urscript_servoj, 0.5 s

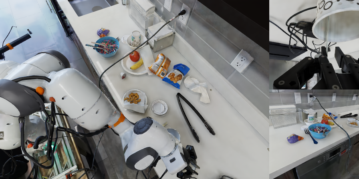R joints -12 29 -37 -115 -33 187 53, 555 -525 141, 41 -61 -68, 84 54 1, 22. Camera 313 -444 880, 25 44 -86, 87 -49 0
servoj([-0.2149, 0.5096, -0.6506, -2.0007, -0.5782, 3.2697, 0.9282])
rq_move(191)

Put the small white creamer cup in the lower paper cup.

servoj([-0.2067, 0.5273, -0.6615, -1.9757, -0.6026, 3.2562, 0.9630])
rq_move(190)
